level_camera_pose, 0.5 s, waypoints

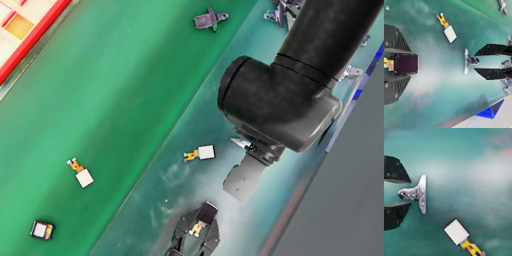R 141 670 114, 9 99 12, -84 0 54, 33. L 26 680 -78, 39 68 61, 84 0 -54, 37. Camera 707, 0 98 19, 100 0 0
R535668278509599512416500554033 L507670230539568561584500446037

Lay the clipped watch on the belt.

R535665279491599486416500554034 L514667244535576555584499446026
